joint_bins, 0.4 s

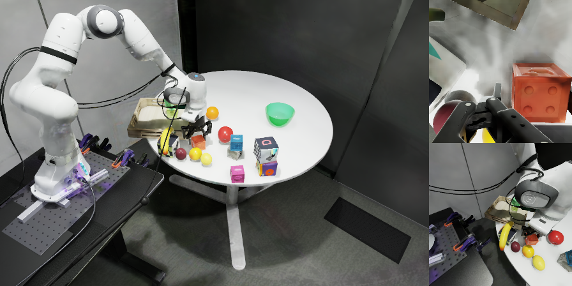R joints -1 42 -30 -120 42 149 70, 456 -315 40, -2 2 -100, 74 -67 -2, 70. Camera -551 -917 1039, 68 34 -65, 46 -89 1

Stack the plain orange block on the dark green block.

130 129 126 128 131 127 126 201
